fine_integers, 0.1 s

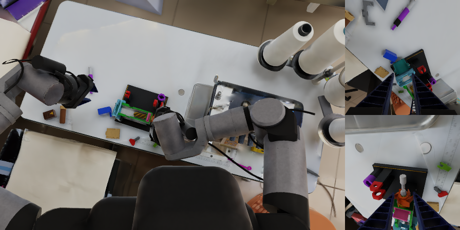R 322 60 89, 32 13 -94, -92 30 -27, 37. L 397 275 167, 17 -21 -96, 71 -65 26, 37. Camera 145 -1 1159, 18 0 -98, 0 -100 0
32237,5988,8919,-16786,22353,-1225,3731,39725,27523,16674,26377,11519,989,3726

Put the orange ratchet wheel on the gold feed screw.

32387,6365,9019,-16767,22269,-1179,0,39729,27525,16667,26356,11536,983,3812
